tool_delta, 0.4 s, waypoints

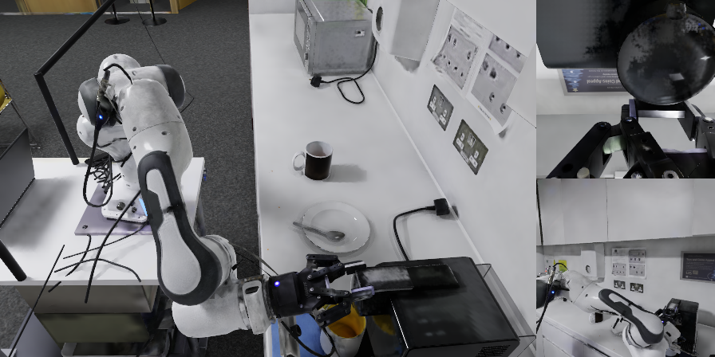R 165 560 375, 96 -27 5, -5 0 100, 44. Camera 819, 0 66 75, 100 0 0

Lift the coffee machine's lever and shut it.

R473501519500549501460
